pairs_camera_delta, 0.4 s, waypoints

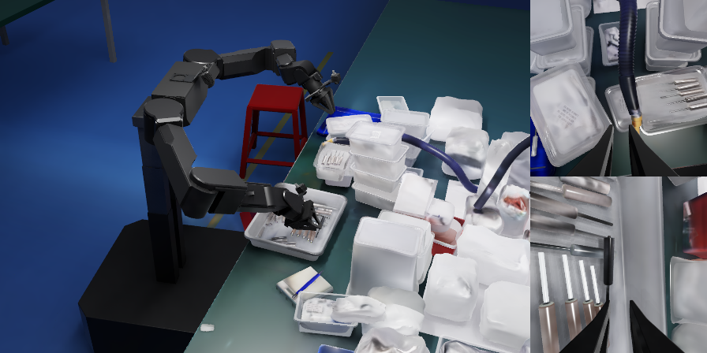R 161 157 1918, 69 51 51, 70 -32 -64, 18. L 233 -234 2151, 59 79 17, -46 50 -73, 15. Base. Camera 1248, 0 -83 -56

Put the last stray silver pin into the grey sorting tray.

R: position x=-36 y=-50 z=-34 grip=+1 | L: position x=+0 y=+1 z=+1 rotation rx=+0.1 ry=-0.1 rz=+0.2 grip=+1 | base forward=+0 left=+0 turn_left=+0.0
